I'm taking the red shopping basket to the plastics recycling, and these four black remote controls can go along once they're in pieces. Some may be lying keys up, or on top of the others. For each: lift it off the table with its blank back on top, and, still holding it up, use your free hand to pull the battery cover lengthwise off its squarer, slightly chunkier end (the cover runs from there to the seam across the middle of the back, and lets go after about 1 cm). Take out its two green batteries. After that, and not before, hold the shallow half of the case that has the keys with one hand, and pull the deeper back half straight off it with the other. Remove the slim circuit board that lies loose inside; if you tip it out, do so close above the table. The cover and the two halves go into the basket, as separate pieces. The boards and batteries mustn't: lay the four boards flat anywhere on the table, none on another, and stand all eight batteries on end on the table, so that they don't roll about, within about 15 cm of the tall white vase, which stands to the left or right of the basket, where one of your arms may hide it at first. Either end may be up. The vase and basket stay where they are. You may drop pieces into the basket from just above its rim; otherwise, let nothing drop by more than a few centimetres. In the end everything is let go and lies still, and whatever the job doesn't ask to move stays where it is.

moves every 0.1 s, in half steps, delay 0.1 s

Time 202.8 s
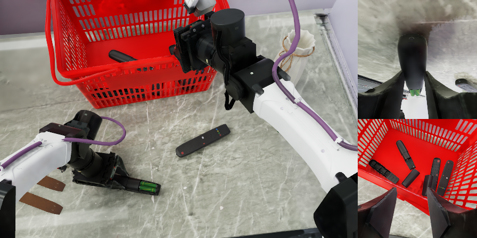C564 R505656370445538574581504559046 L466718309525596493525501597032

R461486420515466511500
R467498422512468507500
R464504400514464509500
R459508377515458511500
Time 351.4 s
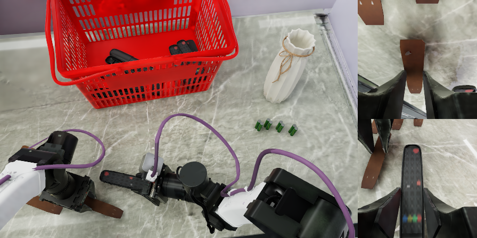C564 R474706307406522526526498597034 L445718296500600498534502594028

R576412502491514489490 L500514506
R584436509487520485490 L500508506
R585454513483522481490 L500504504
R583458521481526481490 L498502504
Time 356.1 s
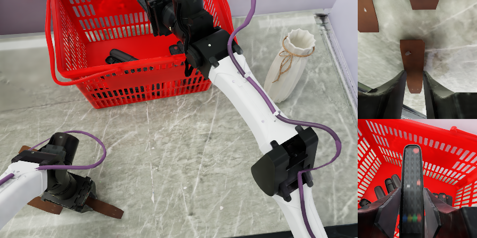C564 R489655399451526583586500551034 L445721297500600499535501594028

R500490498
hold
hold
R500500498500500500526 L500500500500500500523
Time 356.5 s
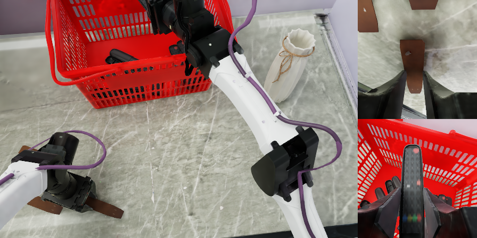C564 R489653399451525583586500551034 L445721297500600499535500594028

R502500498500500500526 L500500500500500500523
R502500498500500500525 L500500500500500500518
R502504498
R500510500
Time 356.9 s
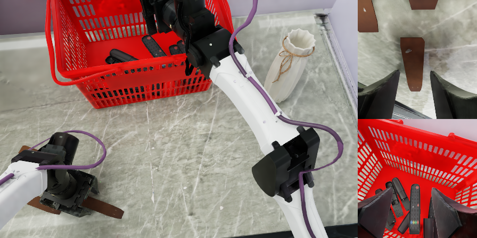C564 R489652399450523584586500551059 L445721297500600499535500594050

R500516500
R500518500
R507512478 L500474500
R517500455496498496500 L500450500
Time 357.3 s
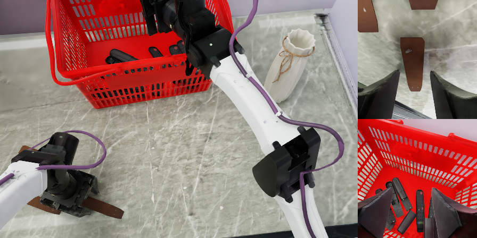C564 R489653398450524583586500551059 L445721297500600499535500594050

R529478416496496496500 L500410498
R534434392504492502500 L500380492
R537426376508492504500 L499378482
R536438372510490505500 L496390472494500502500
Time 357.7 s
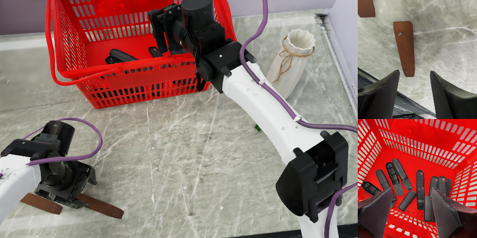C564 R496656385452533581586500552059 L446708301501600504535496593050

R528474371506488502500 L494422462488500501500
R520512373500486498500 L494442460486500503500
R515544377496484496500 L496464466488500501500
R515560381494486496500 L498480474492500502500
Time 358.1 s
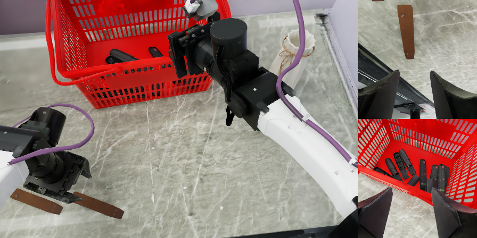C564 R505650364449531580584500554059 L446695300501600502535497594050

R517570385496486496500 L497490478
R515572389498486496500 L499494484
R514578395498486498500 L499494488
R514582401498488498500 L499494490
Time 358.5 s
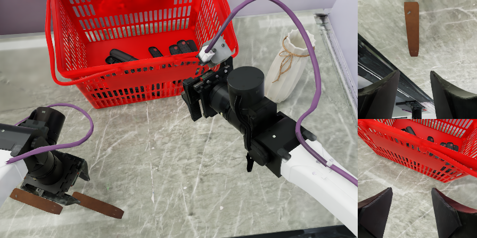C564 R511661345446535576582500558059 L445694298500600500535500594050

R511586409498488498500 L500494492
R509588414498490498500 L500496494
R506578428498490498500 L500500496
R504570440500492498500
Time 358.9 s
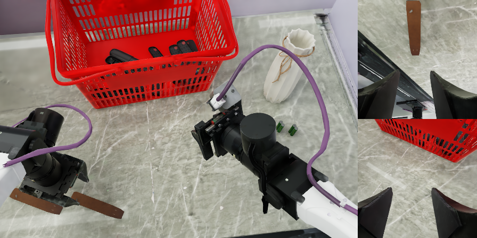C564 R516674329443538573579500562059 L445693297500600500535500594050

R498550458
R496542468
R493524484
R492516494
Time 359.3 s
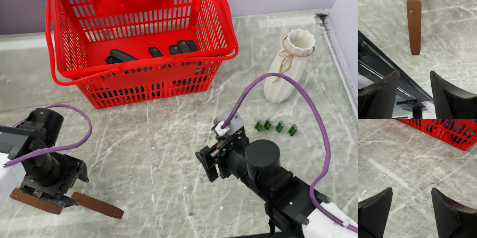C564 R518682321441538571577500564059 L445693297500600500535500594050

R490510499
R492512500
R492516500
R492518498494498496500
